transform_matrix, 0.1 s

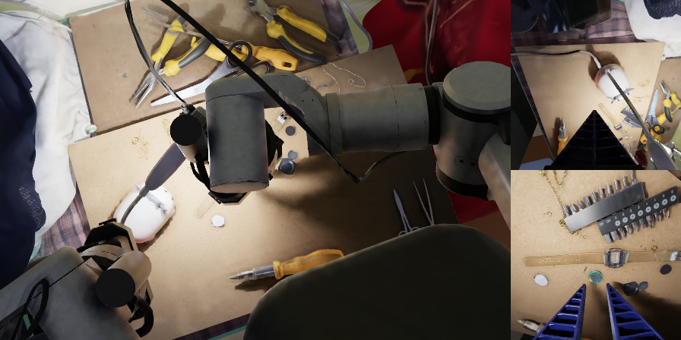R 296 -16 29, 0 0 -100, 47 -89 0, 29. L 238 173 136, 20 -3 -98, 98 -4 20, 0. Camera 160 29 1033, 14 -5 -99, -35 -94 0
right matrix: 0.885 0.465 -0.001 0.296 0.465 -0.885 0.003 -0.016 0.001 -0.003 -1.000 0.029; gripper: 0.029
left matrix: 0.043 0.978 0.202 0.238 0.999 -0.037 -0.033 0.173 -0.025 0.204 -0.979 0.136; gripper: 0.000

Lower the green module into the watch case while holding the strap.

right matrix: 0.886 0.464 -0.001 0.296 0.464 -0.886 0.002 -0.017 0.000 -0.003 -1.000 0.029; gripper: 0.030
left matrix: 0.042 0.978 0.202 0.238 0.999 -0.036 -0.032 0.173 -0.024 0.204 -0.979 0.136
